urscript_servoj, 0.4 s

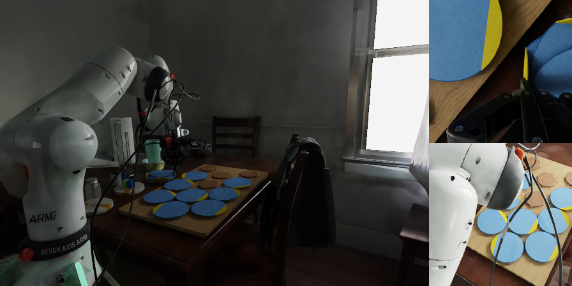R joints 14 52 26 -80 -27 126 -5, 608 401 37, 1 -2 -100, -80 59 -2, 2. Camera -123 -622 437, 69 69 -21, 70 -71 -4
servoj([0.2426, 0.9034, 0.4618, -1.3929, -0.4692, 2.1954, -0.0934])
rq_move(250)

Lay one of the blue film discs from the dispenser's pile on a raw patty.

servoj([0.2308, 0.8281, 0.4394, -1.5138, -0.4084, 2.2557, 0.1382])
rq_move(255)
